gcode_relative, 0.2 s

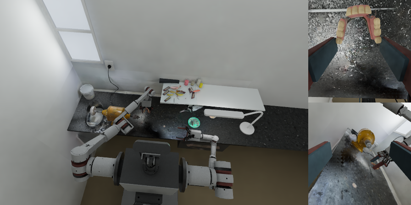R 389 -183 141, 7 100 0, 71 -5 71, 76. L 615 102 50, -12 1 -99, 2 -100 -2, 60. Camera -186 -13 1389, 57 3 -82, 8 -100 2

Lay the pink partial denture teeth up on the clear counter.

T1 G91 G1 X0.0 Y0.0 Z0.0 A0.0 B0.0 C0.0 S76.2
T2 G91 G1 X-19.3 Y-46.0 Z0.5 A-1.1 B-0.2 C18.9 S53.4
